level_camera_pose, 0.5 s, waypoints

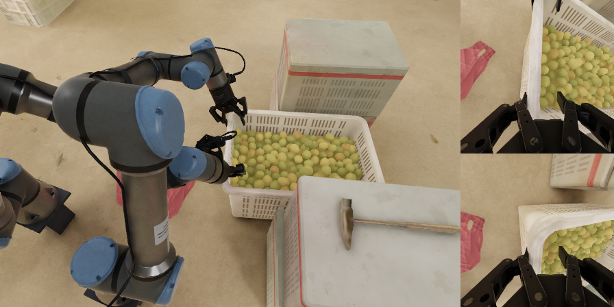R 23 789 686, 37 88 -30, 92 -39 -1, 57. L 7 785 463, 35 85 39, 92 -38 0, 57. Camera 1073, 0 82 57, 100 0 0
R506697421537588470592461499057 L502696366535585539592462500057

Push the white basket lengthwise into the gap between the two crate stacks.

R508696421539587470591459500056 L504695366537584539591459500056
